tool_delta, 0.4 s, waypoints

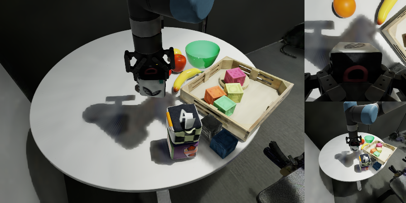R -32 378 468, 0 100 0, 100 0 1, 78. Camera 547, -6 72 70, 100 8 0

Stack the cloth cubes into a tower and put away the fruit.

R370572396499499490460
